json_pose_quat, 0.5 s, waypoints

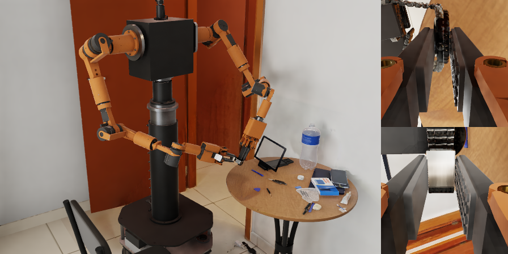R 418 76 108, 16 90 -40, -15 -38 -91, 18. L 450 119 113, -15 -38 -91, 34 85 -41, 11. Base. Camera 1561 -1243 898, -69 64 -34, 68 74 0
{"right": {"position": [0.418, 0.076, 0.108], "rotation": [0.548, -0.829, 0.109, -0.027], "gripper": 0.018}, "left": {"position": [0.450, 0.119, 0.113], "rotation": [0.042, -0.184, -0.961, 0.203], "gripper": 0.011}, "base": [0.000, 0.000, 0.000]}

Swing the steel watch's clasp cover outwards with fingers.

{"right": {"position": [0.411, 0.072, 0.109], "rotation": [0.516, -0.807, 0.215, -0.188], "gripper": 0.014}, "left": {"rotation": [0.044, -0.182, -0.962, 0.201], "gripper": 0.004}}
